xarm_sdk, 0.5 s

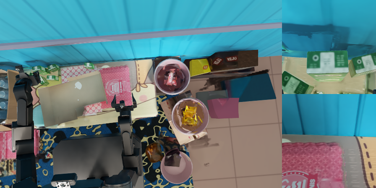R 447 -227 171, 94 1 -34, 2 -100 3, 99. L 619 307 198, 68 7 -73, 9 -100 -2, 68. Camera 342 -328 1377, 9 0 -100, -8 -100 -1
right.set_servo_cartesian([446.9, -227.2, 171.5, 175.6, -70.1, 5.0])
right.set_gripper_position(842)
left.set_servo_cartesian([619.0, 306.6, 197.7, -178.8, -42.9, 4.2])
left.set_gripper_position(580)

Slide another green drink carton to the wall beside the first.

left.set_servo_cartesian([628.8, 307.2, 180.3, -179.3, -42.4, 4.6])
left.set_gripper_position(592)
